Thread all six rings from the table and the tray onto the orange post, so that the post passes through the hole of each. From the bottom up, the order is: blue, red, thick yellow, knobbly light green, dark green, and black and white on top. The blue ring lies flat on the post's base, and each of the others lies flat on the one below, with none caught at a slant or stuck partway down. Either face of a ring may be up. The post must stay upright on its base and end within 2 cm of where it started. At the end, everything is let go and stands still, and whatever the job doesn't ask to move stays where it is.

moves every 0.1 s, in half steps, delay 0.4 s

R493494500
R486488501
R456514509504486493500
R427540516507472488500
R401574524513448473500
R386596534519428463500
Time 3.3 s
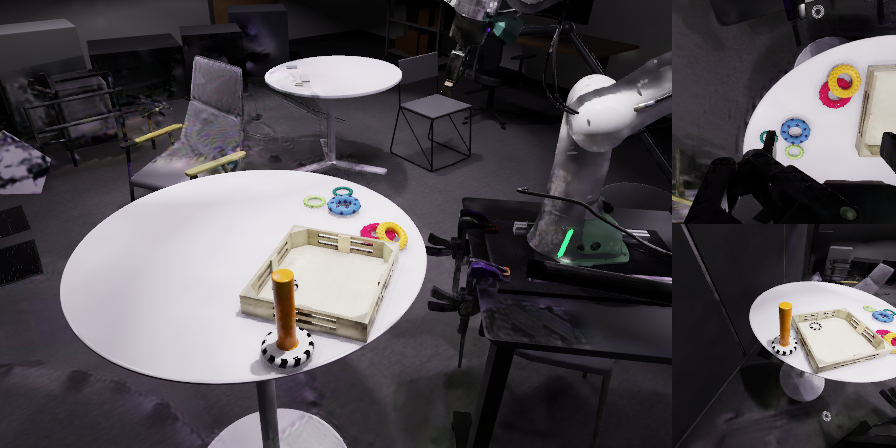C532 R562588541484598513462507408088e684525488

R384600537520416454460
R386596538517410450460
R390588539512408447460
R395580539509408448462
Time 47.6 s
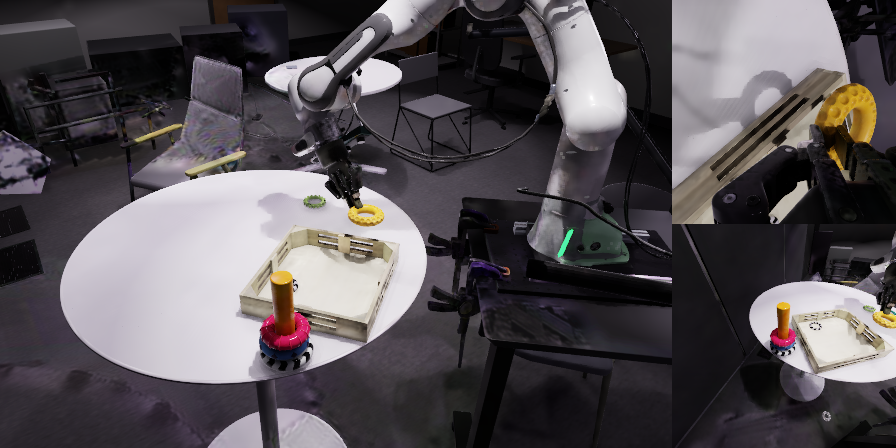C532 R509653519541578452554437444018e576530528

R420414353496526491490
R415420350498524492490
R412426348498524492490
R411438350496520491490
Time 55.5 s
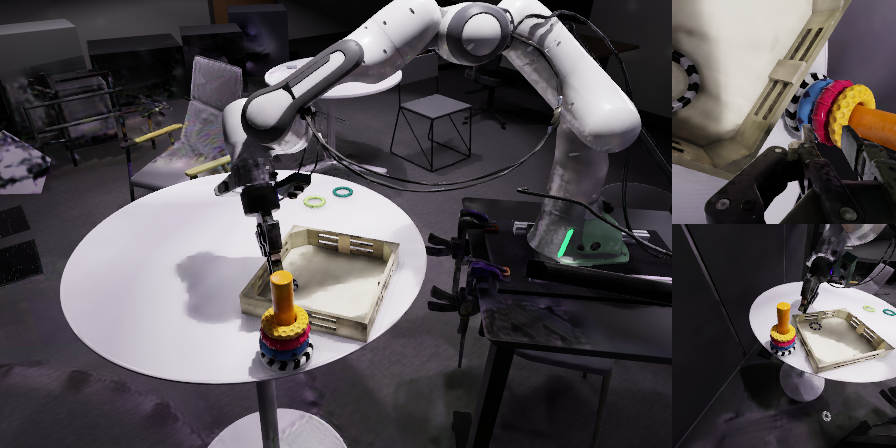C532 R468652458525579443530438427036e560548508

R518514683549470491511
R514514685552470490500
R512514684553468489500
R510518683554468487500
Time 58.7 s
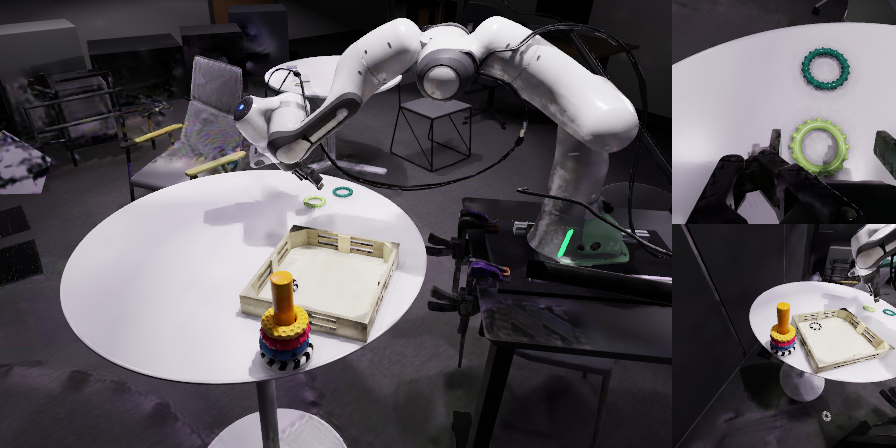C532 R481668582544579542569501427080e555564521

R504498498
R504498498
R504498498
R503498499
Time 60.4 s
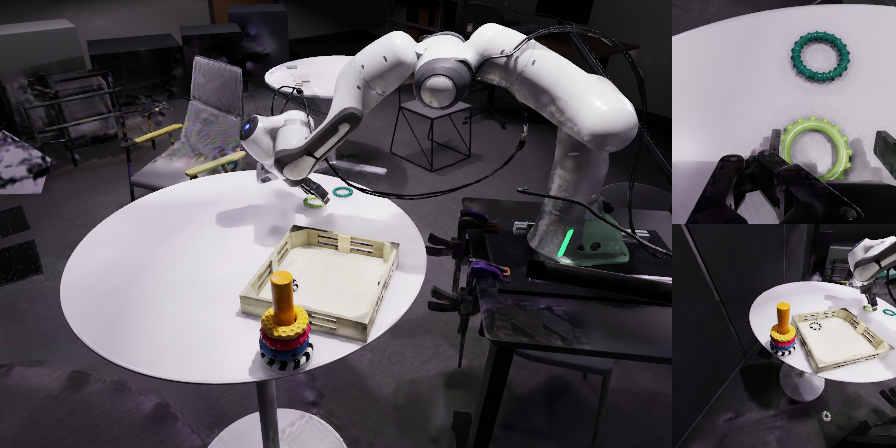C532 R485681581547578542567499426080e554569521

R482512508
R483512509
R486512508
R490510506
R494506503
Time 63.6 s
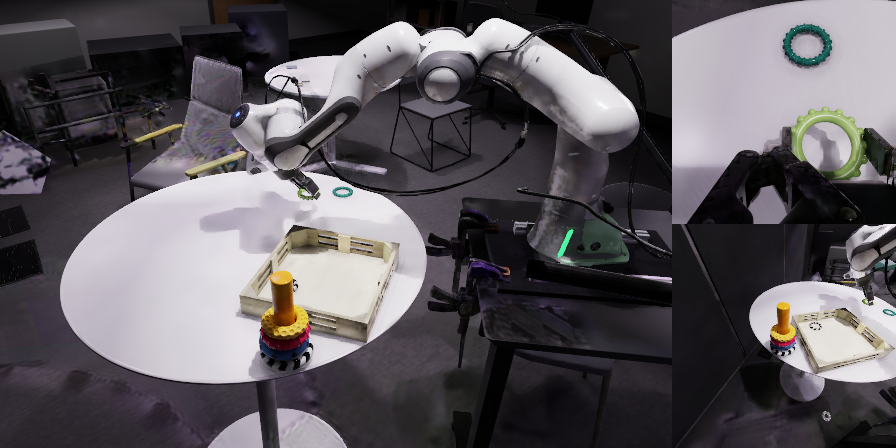C532 R479670570545580539564502423064e554564518

R522426317492572514490
R521424318494576510490
R519422317494578506490
R516424318494580503490
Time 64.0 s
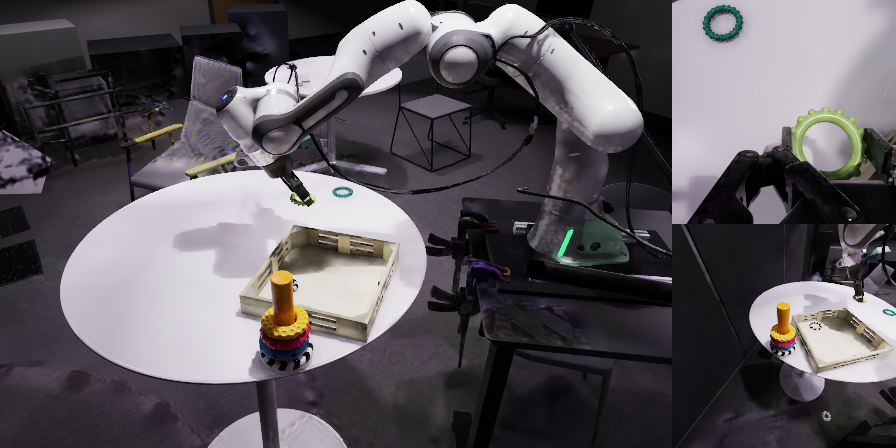C532 R477659541545586525543503410064e557555510

R515424317494580499490
R512426318494580494490
R509428319494578490490
R506432317494576487490
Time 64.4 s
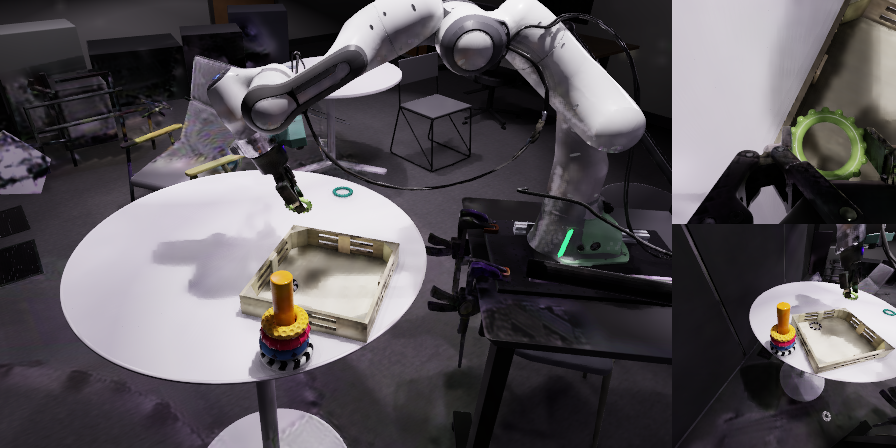C532 R477648513546589505508501400064e559548506

R502438315494572483490
R502442315495568481490
R500454318496560479490
R500464323496554479490
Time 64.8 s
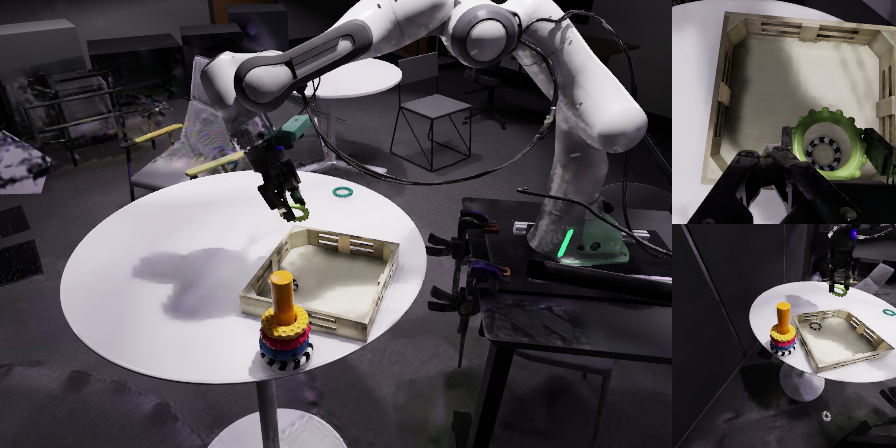C532 R477638485545588483471496404064e561545502

R497484339497546482490
R494500354497538485490
R489520383498530487490
R487530403499524490490
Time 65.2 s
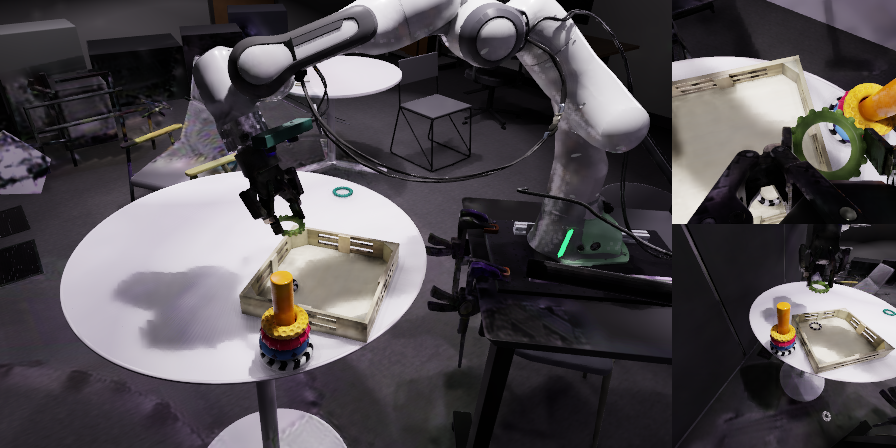C532 R477628453544583464441496419064e562545497

R485534434500520493490
R486532453500516496490
R489522471499512497490
R490512481501512498490
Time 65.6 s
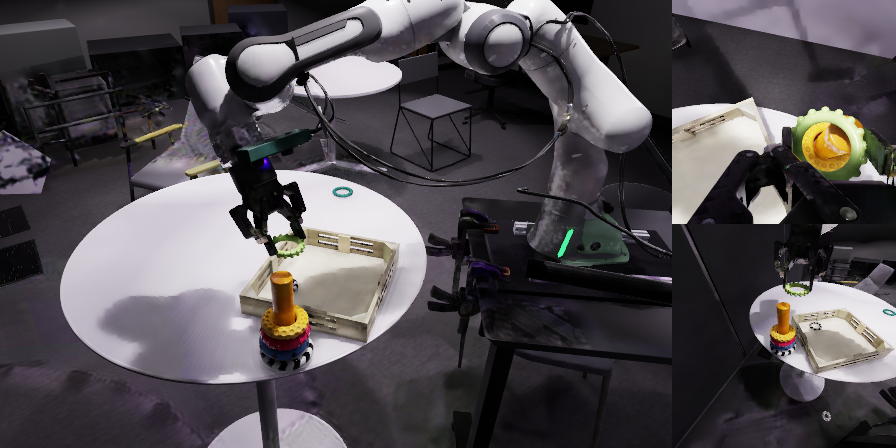C532 R477627436544580458432499427064e561547492

R493506484501510498490
R493504484501510498490
R495504485501510498490
R497506485501510498490
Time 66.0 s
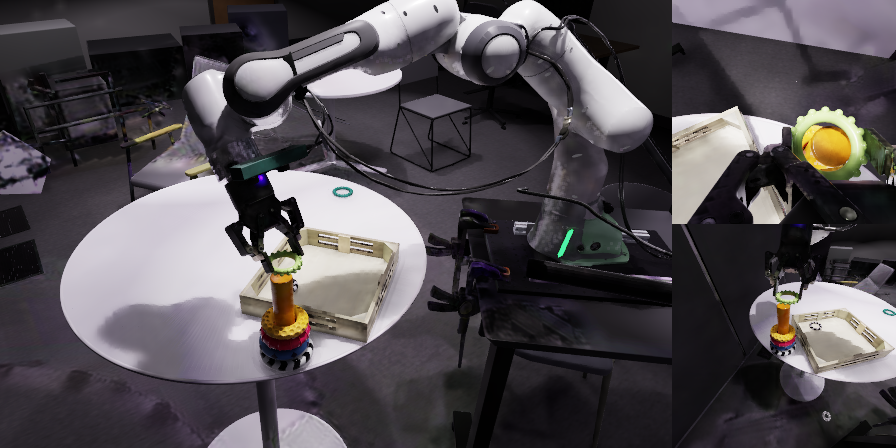C532 R476631431544579457430500429064e560551490

R498506487501508498490
R500506493
R501506498
R501504503
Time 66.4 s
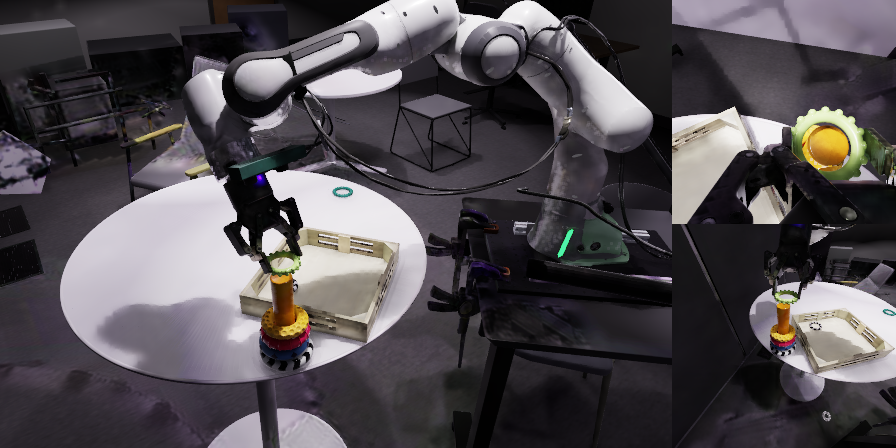C532 R476631430543579456429500430064e560551490

R501500505
R502500504
R502498504
R503498502
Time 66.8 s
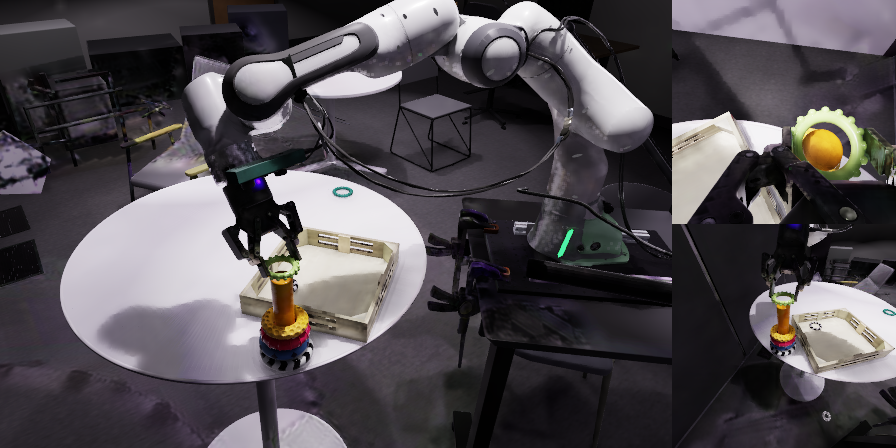C532 R475631428542579455427501432064e560551490

R504498500
R504498500
R504498500
R503498502
R503498502
R501496503
R501496503
R502496501
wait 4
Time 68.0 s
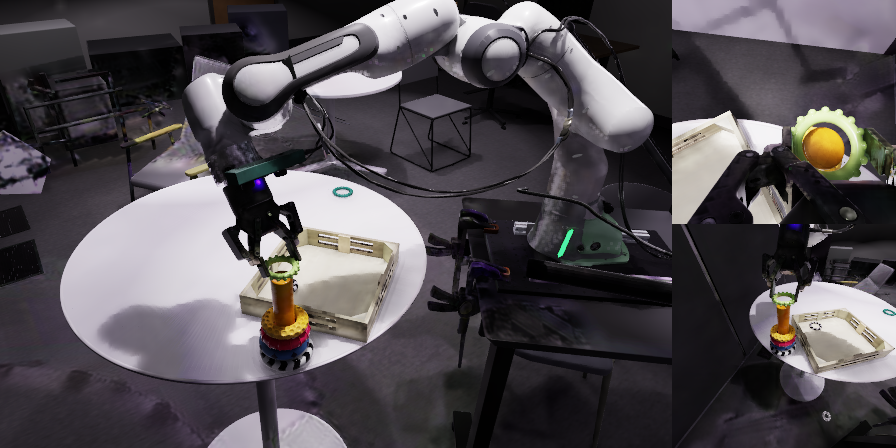C532 R475632429542579455426501432064e560551489

hold
hold
R498510499
R499518497
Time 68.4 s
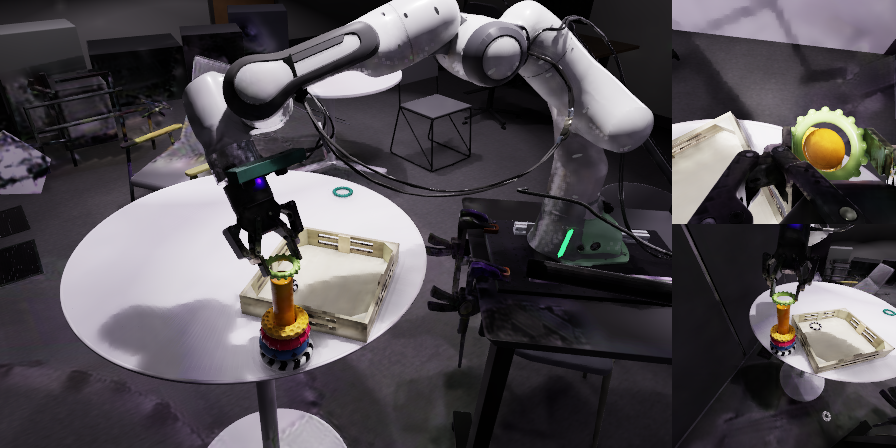C532 R476631429542579455426501432064e560551489

R499526497
R499530497
R498534496
R496538495
R496554495
R494570494
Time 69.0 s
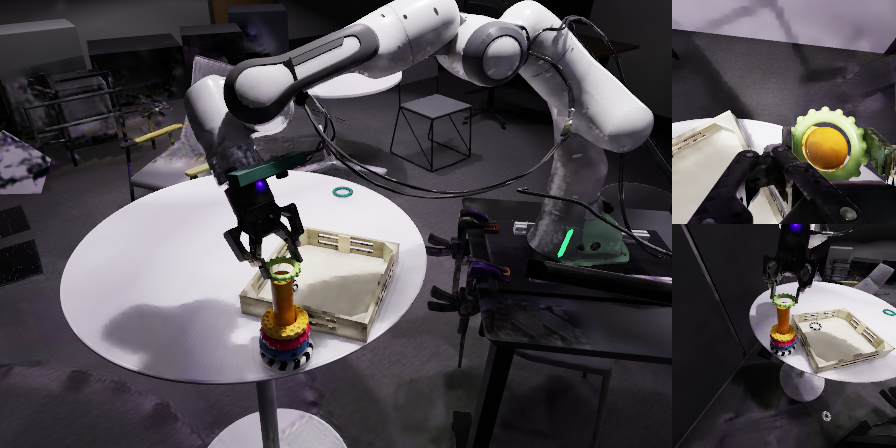C532 R476633429542579455426501432064e560551489

R494586494497498498490
R494594494493498496490
R492588493493500496490
R490578494493500496490
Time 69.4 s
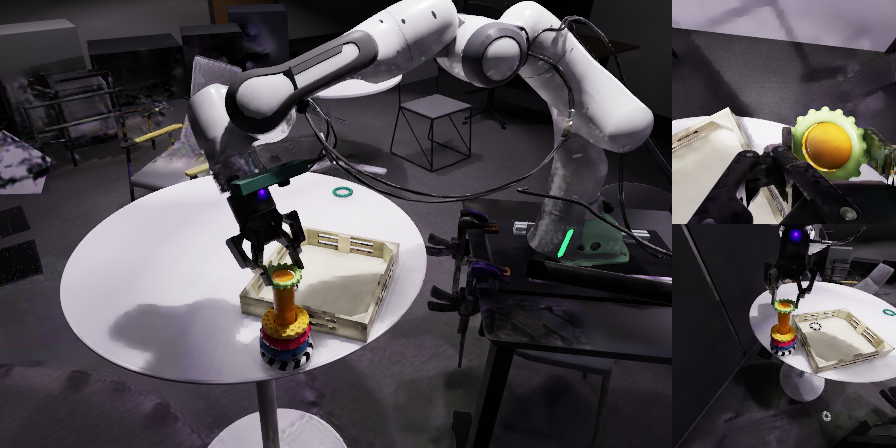C532 R476638429542579455426501432064e560552489

R487556495495500497490
R485536494
R483518493
R482510492
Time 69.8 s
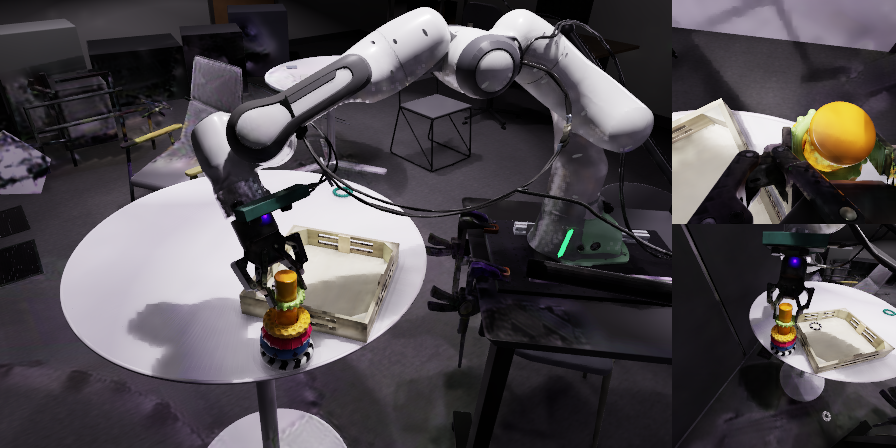C532 R477652429544578455427502432064e558557489

R482506492496500500514
R483506493496500500514
R486506492496500500515
R486508492496500500507
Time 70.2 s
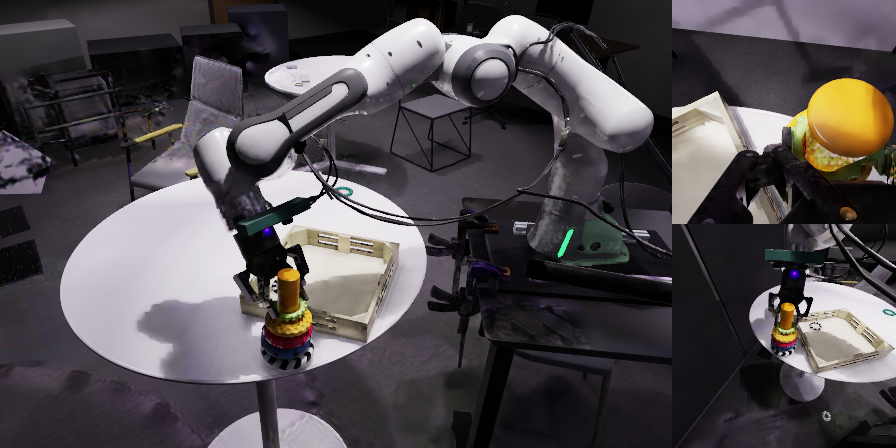C532 R478656429544577455427502432064e557560489

R486504492
R486498492
R487490495
R492486498
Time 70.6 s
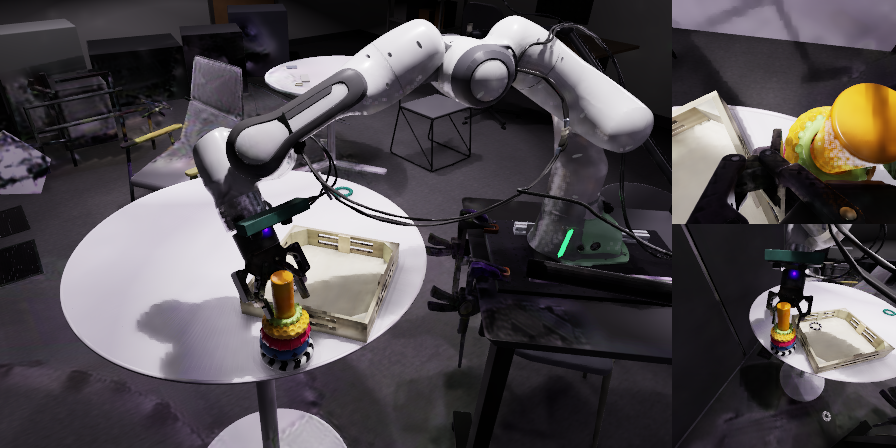C532 R477656429544577454427502432079e556560489

R496488500
R500492500
hold
R504502500
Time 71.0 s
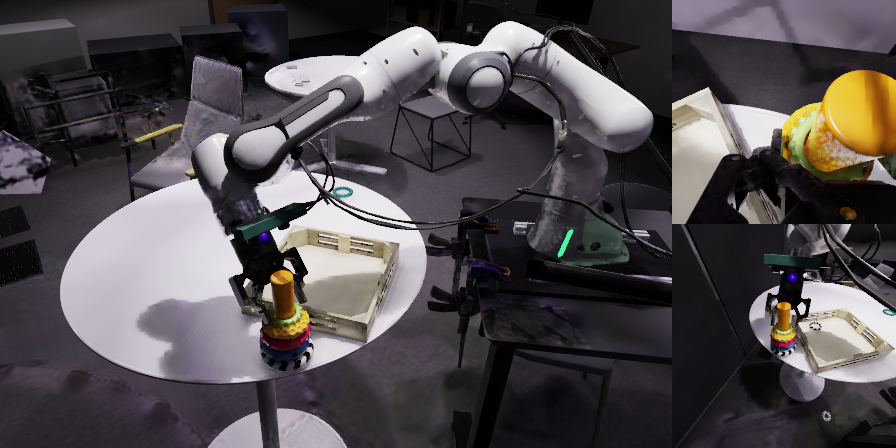C532 R476658428544576453426501432079e555563489

R504502500
R503502502
R503502502
R503502502
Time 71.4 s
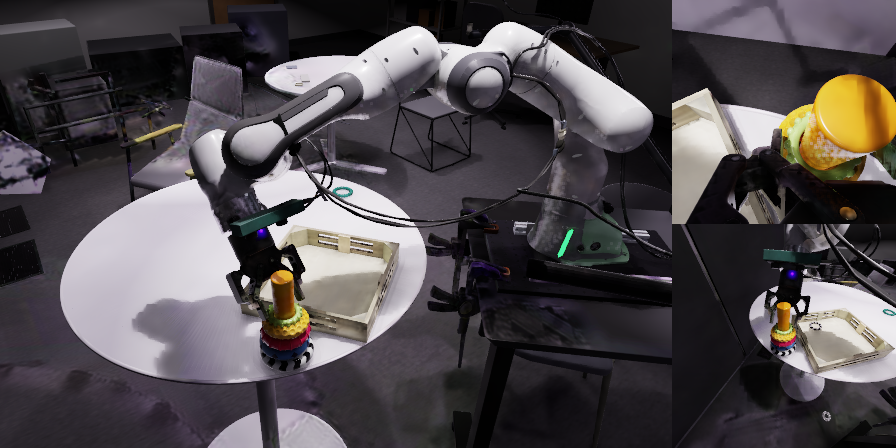C532 R475656428544576452427500432079e555564489

R503502502
R503502502
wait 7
R489478515
R479458529
R464428571
R454406609
R463416649503492502500
R479438674504486505500
R505476685505478507500
R525504685504472509500
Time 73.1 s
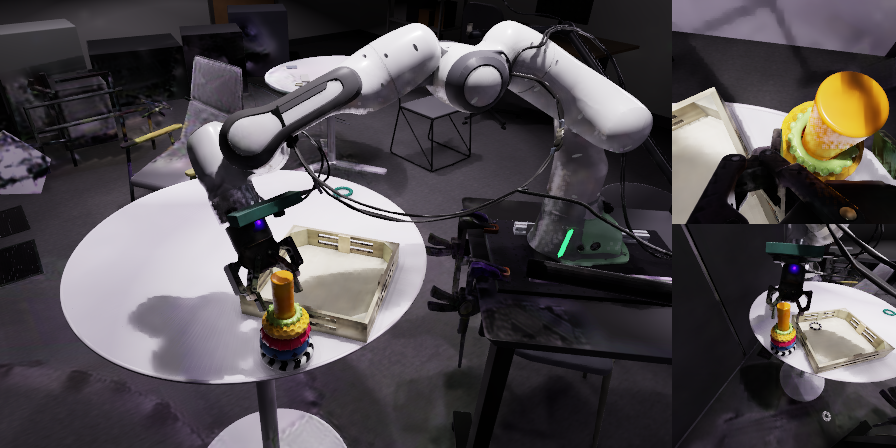C532 R473651433544576452426500432079e555563492

R541520682504466509500
R552524682504464509500
R557520682503460506500
R559516683503458506500
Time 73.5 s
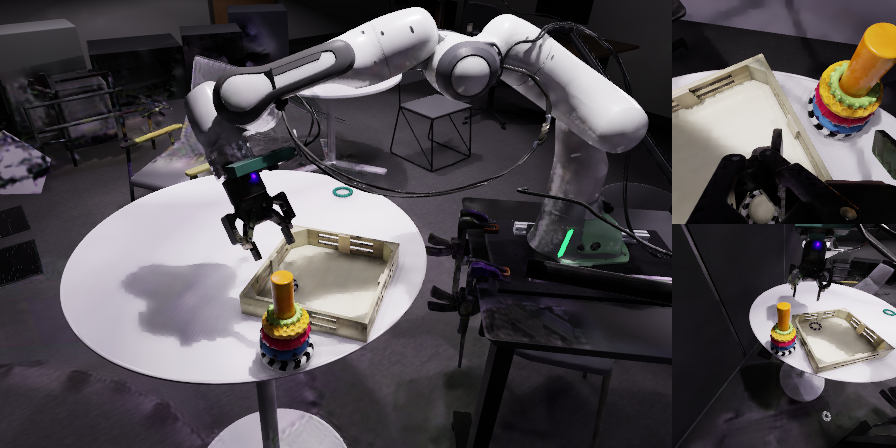C532 R469642458545578456429500429079e555560501

R556514684503454506500
R556514684503452506500
R555514681501452505500
R553516680501452503500
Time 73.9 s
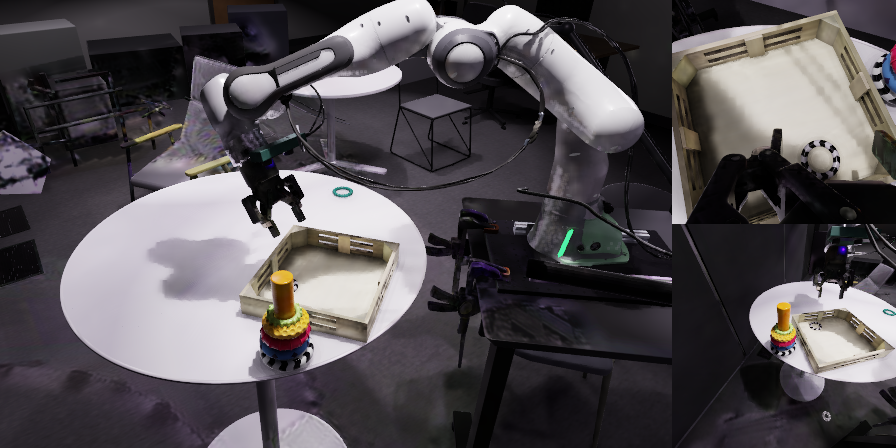C532 R475647487548581465442499419079e556556508

R551516681501452503500
R545518683501452503500
R544520682500452500500
R539522681500454500500
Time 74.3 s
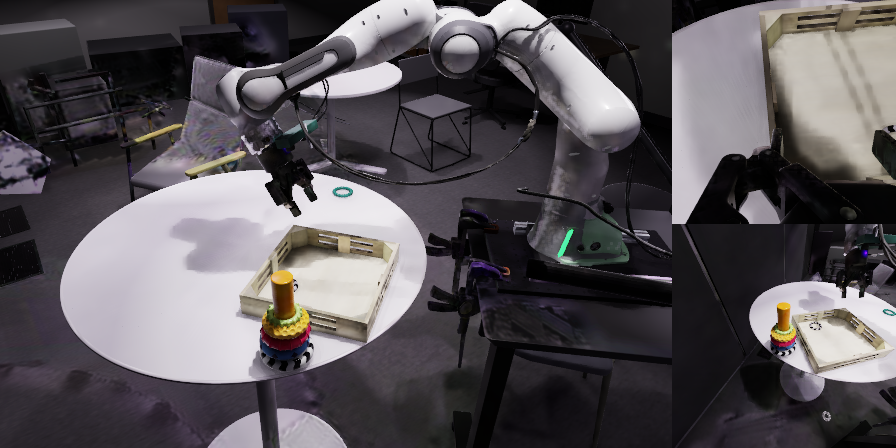C532 R482651516552583478461500408079e558553515

R534526683500456500500
R531530684500458500500
R528536680499462497500
R526538676499464497500
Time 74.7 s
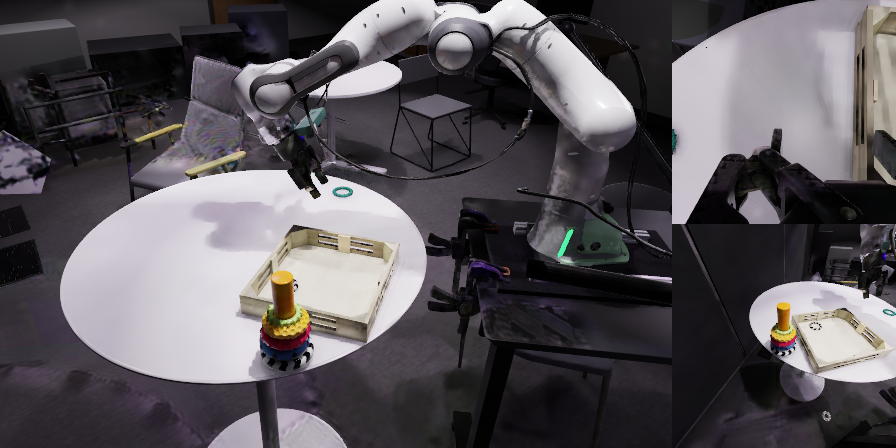C532 R490653544556582490482501402079e559553522

R518542658499470497500
R510546639500474500500
R503552608500480500500
R498556584502484501500
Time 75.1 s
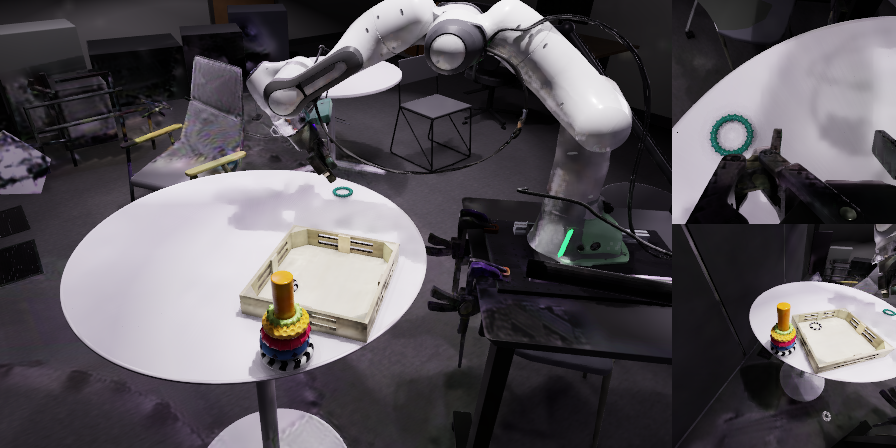C532 R498656571558581500499500400079e560554529

R492548555502486501500
R486540536503488502500
R482526524503490502500
R480514519503492502500
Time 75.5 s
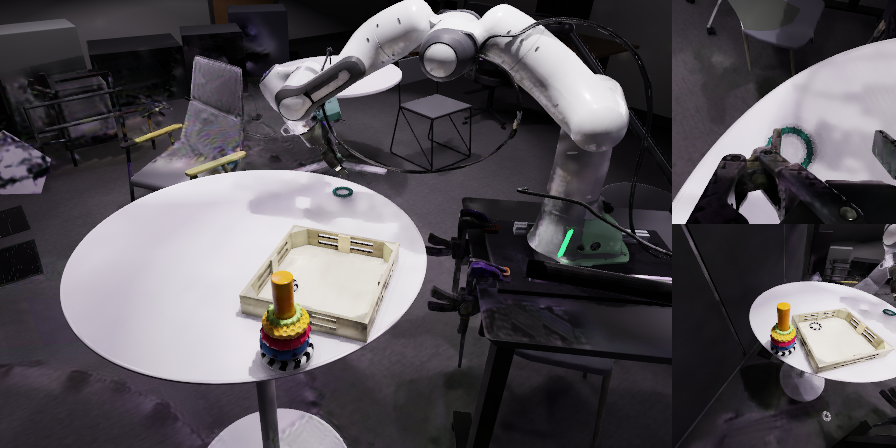C532 R505663592559580504508499400079e561560536

R478508518502492501500
R478506518502492501500
R481506517502492501500
R484506516502492501500
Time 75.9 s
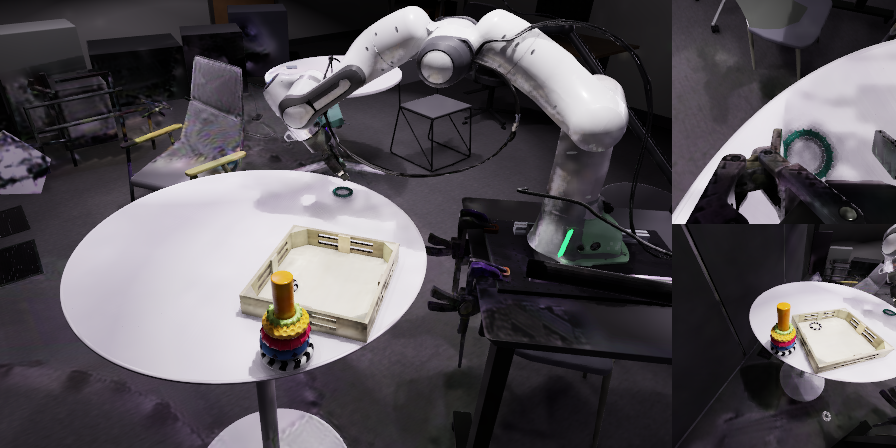C532 R505667594559580505510499400079e560563537

R488506514502494501500
R490504510
R493500508
R496498502
